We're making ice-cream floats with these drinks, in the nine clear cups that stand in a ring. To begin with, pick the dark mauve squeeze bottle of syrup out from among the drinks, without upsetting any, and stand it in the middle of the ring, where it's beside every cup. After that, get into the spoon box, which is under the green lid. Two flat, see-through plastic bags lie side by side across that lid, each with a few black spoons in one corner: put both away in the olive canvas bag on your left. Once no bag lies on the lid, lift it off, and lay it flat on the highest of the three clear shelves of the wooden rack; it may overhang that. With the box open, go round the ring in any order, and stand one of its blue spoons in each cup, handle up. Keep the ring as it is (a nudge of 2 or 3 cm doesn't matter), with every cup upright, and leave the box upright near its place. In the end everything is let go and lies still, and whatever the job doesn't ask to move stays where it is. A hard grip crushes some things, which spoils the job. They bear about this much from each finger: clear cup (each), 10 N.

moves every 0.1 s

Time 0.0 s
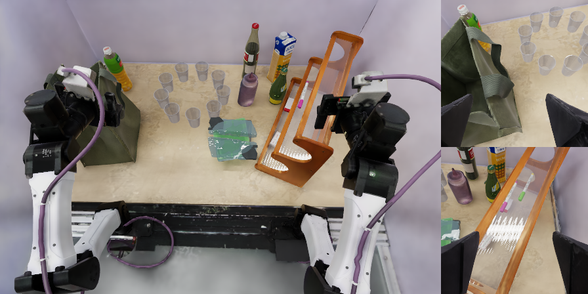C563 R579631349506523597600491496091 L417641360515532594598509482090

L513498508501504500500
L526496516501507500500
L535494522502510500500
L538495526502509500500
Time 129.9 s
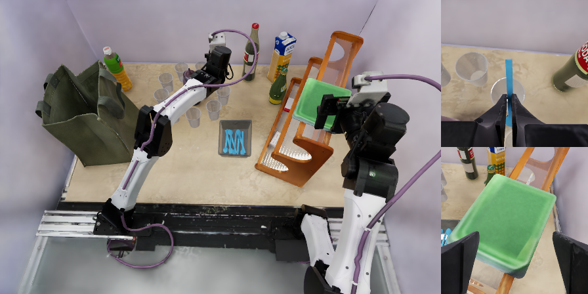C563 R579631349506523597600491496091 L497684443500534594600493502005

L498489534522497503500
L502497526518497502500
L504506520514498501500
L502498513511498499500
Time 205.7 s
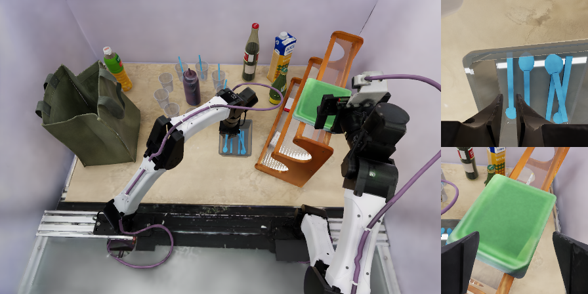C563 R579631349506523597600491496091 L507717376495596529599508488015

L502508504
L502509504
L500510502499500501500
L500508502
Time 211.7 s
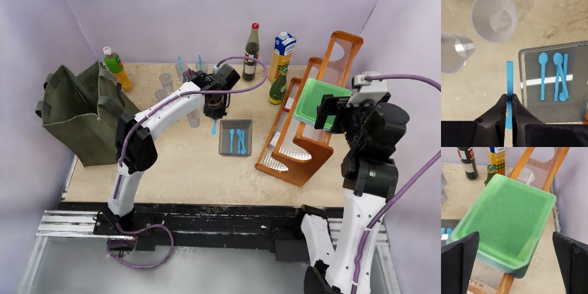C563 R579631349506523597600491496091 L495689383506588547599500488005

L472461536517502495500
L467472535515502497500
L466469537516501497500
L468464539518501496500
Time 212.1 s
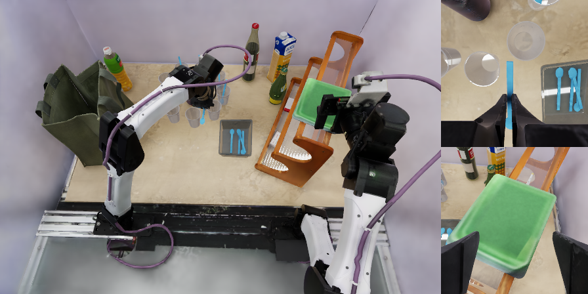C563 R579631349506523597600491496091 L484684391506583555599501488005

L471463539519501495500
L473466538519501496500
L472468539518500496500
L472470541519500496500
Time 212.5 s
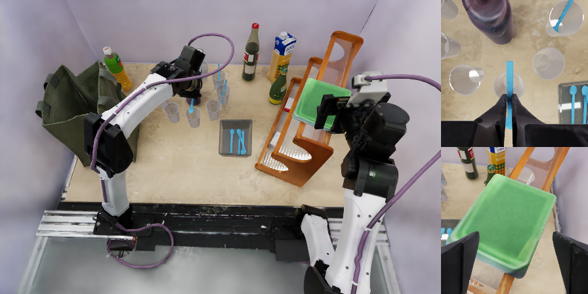C563 R579631349506523597600491496091 L473678399506576564599501489005

L472471542519500496500
L473471541520500496500
L474470543521501496500
L476469545521501495500
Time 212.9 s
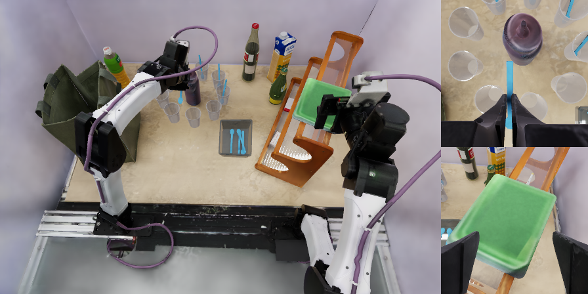C563 R579631349506523597600491496091 L462676409503569573600503493005

L477469546522502495500
L478471548522502495500
L479475548523502495500
L481476548523503496500
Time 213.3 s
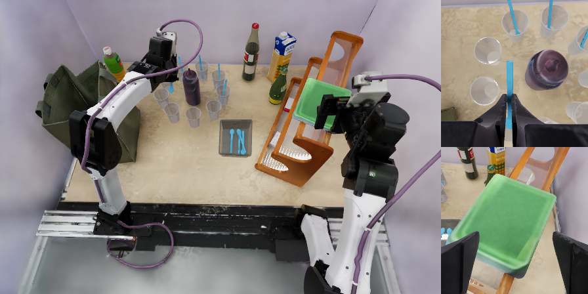C563 R579631349506523597600491496091 L452673420501558582600503496005

L483482551523503496500
L484488553522503496500
L486495554521503496500
L488509553519504497500
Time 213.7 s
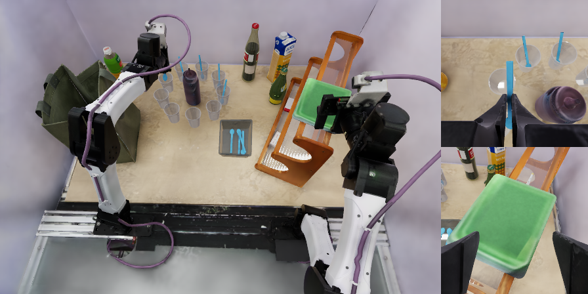C563 R579631349506523597600491496091 L445671432501544590600501499005

L489516551518504498500
L491515547518505498500
L493517542517505497500
L494520538517505497500
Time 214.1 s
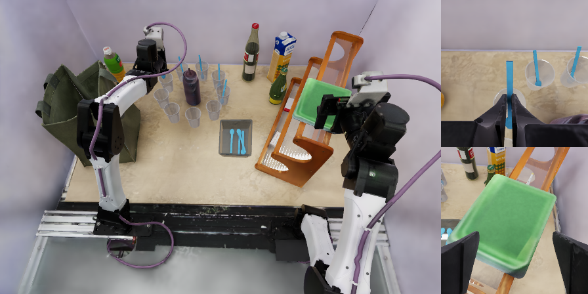C563 R579631349506523597600491496091 L440680443501536593600500499005

L497522528515505497500
L500525519512505498500
L503515513510505498500
L504510510510504499500
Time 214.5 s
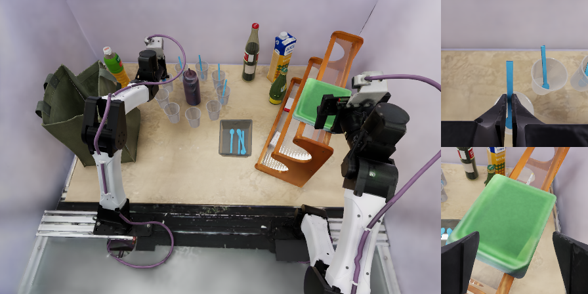C563 R579631349506523597600491496091 L438690446502532595600500498005

L503506510510504498500
L502510508508504499500
L502510508507504499500
L502511508506504499500
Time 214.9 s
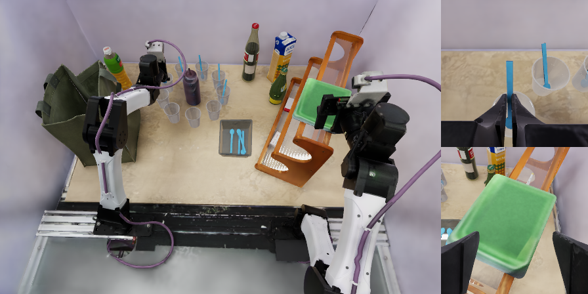C563 R579631349506523597600491496091 L438694446502530596600500498005

L502509508506504499500
L502508507506503499500
L502508507505503499500
L501509506505503499500
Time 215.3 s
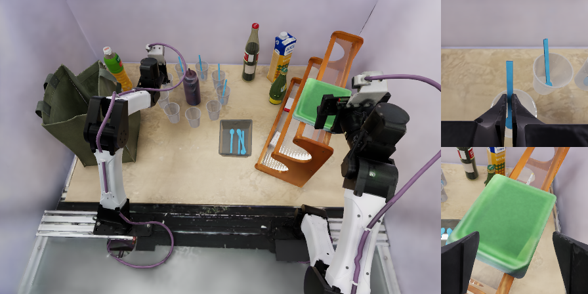C563 R579631349506523597600491496091 L438696446503529596600500497005

L501509506505503499500
L501509506505503499500
L501507507505503499514
L501504507505503499510
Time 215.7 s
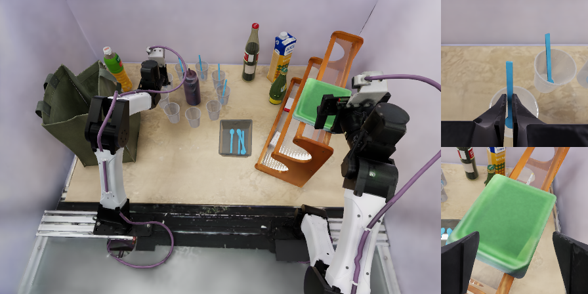C563 R579631349506523597600491496091 L438699446503529596600500497011

L502501507505503499508
L502500506505503499500
L502500506505503499500
L502501506504503499500
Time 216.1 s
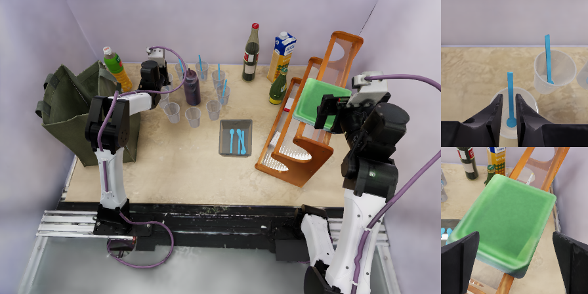C563 R579631349506523597600491496091 L438699446503527596600499497015

L502501506504503499500
L501500504503503499500
L502497503502502499500
L502494502
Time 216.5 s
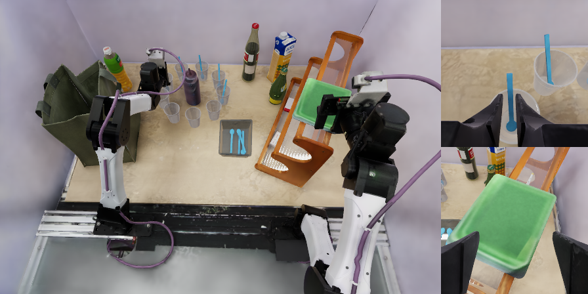C563 R579631349506523597600491496091 L438700447506526597600499495015

L501495501
L501496501
L500497500
L500497500
L500497500
L500497500
L500497501
L500497500
L500497500
L500497500
L500497501
L500482496
L499467492
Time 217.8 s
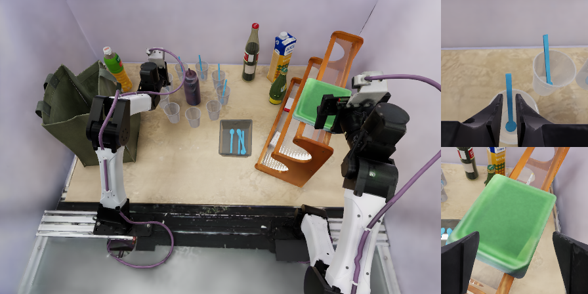C563 R579631349506523597600491496091 L438700447506526596600498494015

L501453482
L503438473500499499500
L509443463499497499500
L513461456495496499500
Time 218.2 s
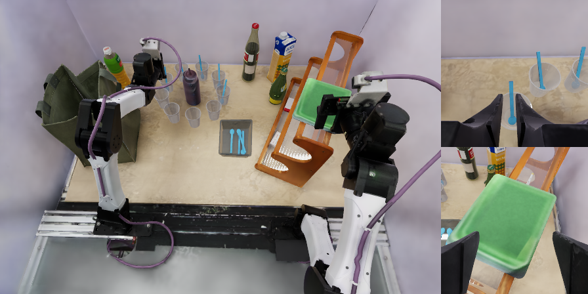C563 R579631349506523597600491496091 L438682441505524597600498495015

L518485454490496498500
L522509452485496499500
L520520451483495499500
L518522449483494499500
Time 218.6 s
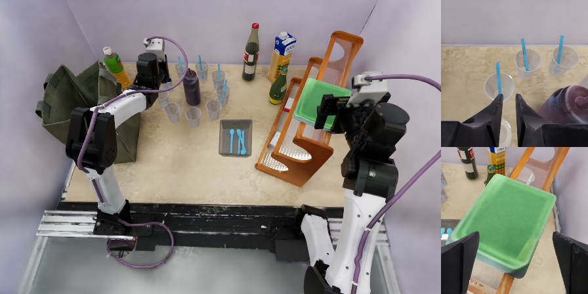C563 R579631349506523597600491496091 L445679429504532595600497496015

L512516461487495499500
L513514462488495499500
L515515463489495500500
L519521457487495500500
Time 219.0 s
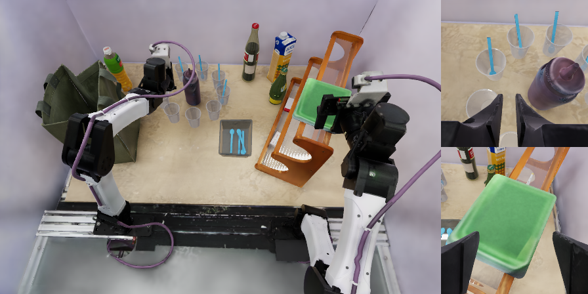C563 R579631349506523597600491496091 L451682419502541591600497499015

L517518463489497500500
L519517465490497500500
L519516466490497500500
L524518462490497500500
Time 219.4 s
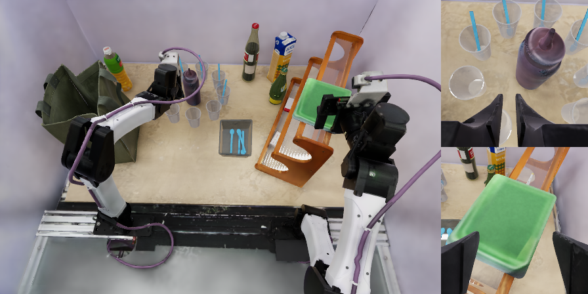C563 R579631349506523597600491496091 L458685411503548587600496499015

L520515467491498500500
L522514468492499500500
L522512470493499500500
L527512468493499500500
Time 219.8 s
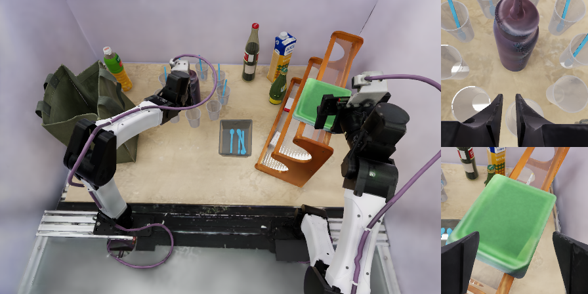C563 R579631349506523597600491496091 L467688403506554584600495496015

L522509473495499500500
L525507473495499500500
L525506476496499499500
L531506474496499499500
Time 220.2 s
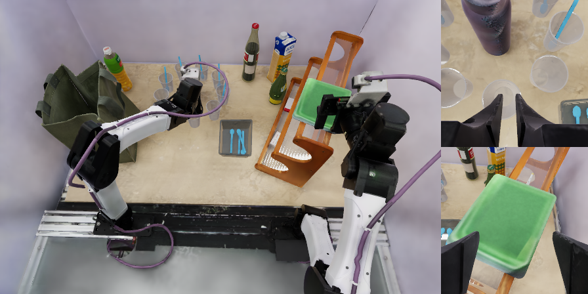C563 R579631349506523597600491496091 L477690395509558581600494493015

L526503480497499499500
L528503481498499499505
L529504483498499498505
L534507480497499499500
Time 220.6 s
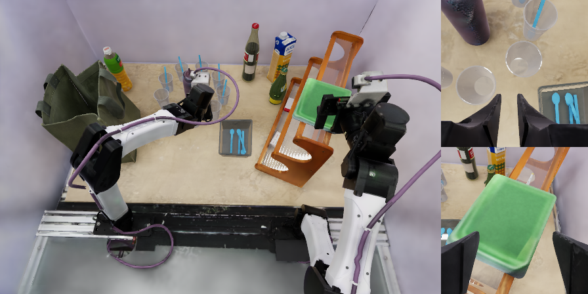C563 R579631349506523597600491496091 L487689389513558580599491490019

L528509483497499500500
L529513482496499500500
L527516481496499500500
L532516479496499500500
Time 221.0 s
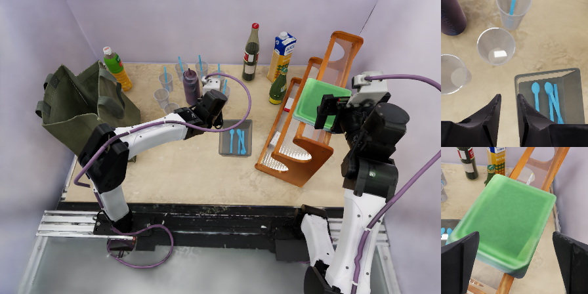C563 R579631349506523597600491496091 L497691383517560578598488487020

L526514483497499501500
L525519481496498501500
L522524482496496502500
L523527480495496503500
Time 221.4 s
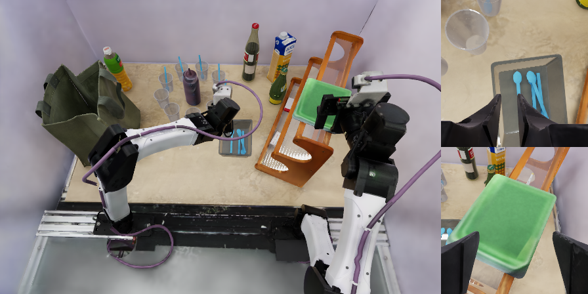C563 R579631349506523597600491496091 L506695377520562576598486486020

L518525483496496503500
L510526486496496504500
L502524491497494505500
L499524494497493506500
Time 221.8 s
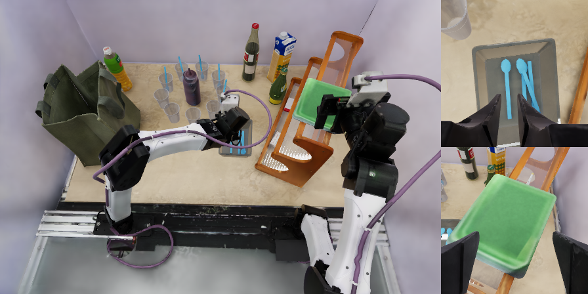C563 R579631349506523597600491496091 L511700373519565574598486487020

L499524494497494506500
L499522493497495506500
L498519493498496505500
L498516495499496505500
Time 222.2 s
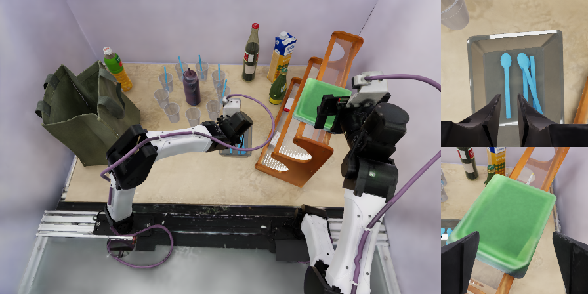C563 R579631349506523597600491496091 L512705371516567572599488490020

L498515495499496505500
L498516495499496505500
L498516495498496506500
L497513496499497505500
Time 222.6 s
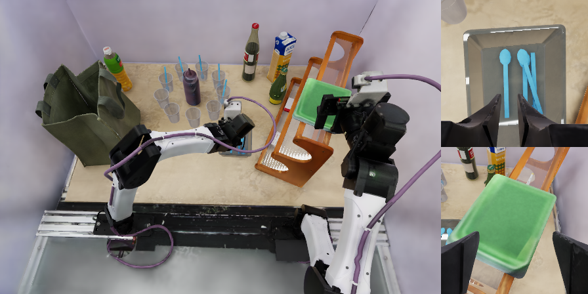C563 R579631349506523597600491496091 L512708370514568572599489491020

L496510497500497505500
L495508497500497505500
L495508497500497505500
L495508497500498505500
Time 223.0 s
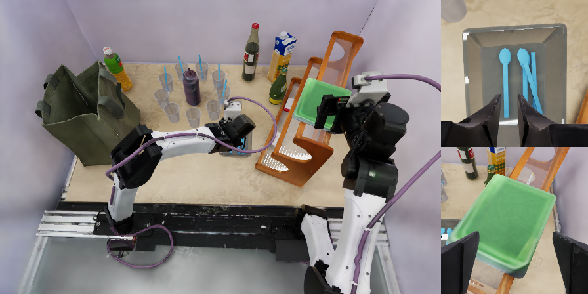C563 R579631349506523597600491496091 L512708370513569572599490492020

L495508498500498504500
L496507498500498504500
L497505499500498503500
L498503500
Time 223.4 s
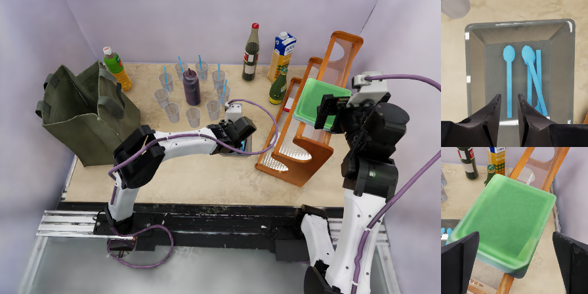C563 R579631349506523597600491496091 L511710370509569572600493493020

hold
hold
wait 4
L501507500499501501500
L501513500498501502500
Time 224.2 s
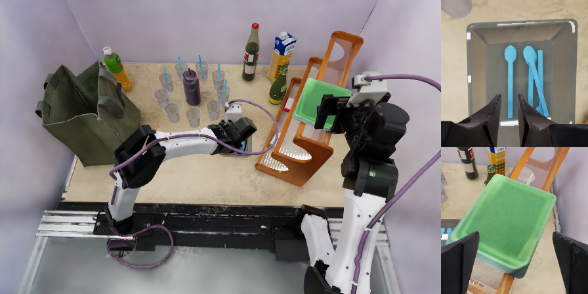C563 R579631349506523597600491496091 L511710370508569572600494494020

L502518500498501503500
L501517500498501503500
L501515500498501502500
L502511500
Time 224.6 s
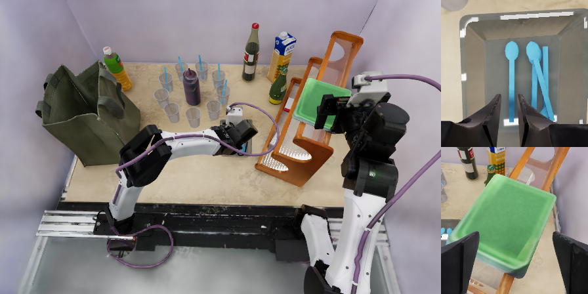C563 R579631349506523597600491496091 L511715370506571571600497494020

L502509500499501501500
L502510501
L503511501499501501500
L503512501499501501500
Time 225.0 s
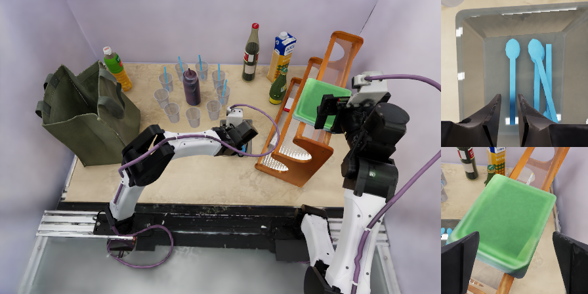C563 R579631349506523597600491496091 L511718370505571570600499494020

L503509501
L503506501
L503503501
L503501501
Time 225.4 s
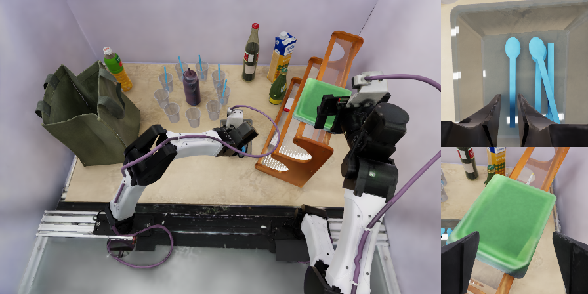C563 R579631349506523597600491496091 L511720369504572569600500494020

L503501501
L503501501
L503501501
L502502500
L501502500
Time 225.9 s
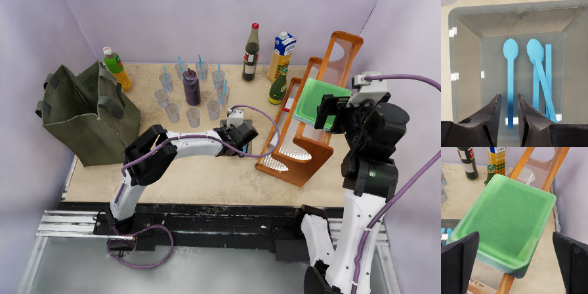C563 R579631349506523597600491496091 L511719370505571570600499494020

hold
L500502499
L499502499
L499502498
L499502499
L499502499
L499501499
